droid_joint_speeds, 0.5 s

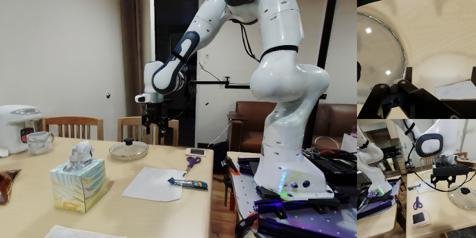R joints -59 20 34 -131 -22 147 -76, 492 -219 125, 2 -3 -100, -94 35 -3, 80. Camera 233 599 408, 17 -96 -23, -99 -17 1

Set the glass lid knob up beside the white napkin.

[0.20, 0.26, -0.08, 0.54, -0.01, -0.30, 0.14, 0.09]
